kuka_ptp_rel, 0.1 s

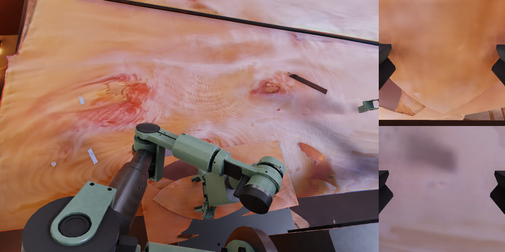R joints 116 -71 -65 -117 26 135 6, 400 -464 34, 24 -1 -97, -2 -100 1, 75. L joints 36 98 -9 -118 -69 128 -44, 172 210 -22, 5 38 -92, -100 1 -5, 75. Camera 38 296 755, 43 -11 -89, -11 -99 6

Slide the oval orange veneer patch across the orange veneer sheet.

L: PTP_REL {A1 -0.26, A2 0.05, A3 -0.54, A4 -0.17, A5 -0.54, A6 0.39, A7 -0.20}
L: GRIP(70.3)
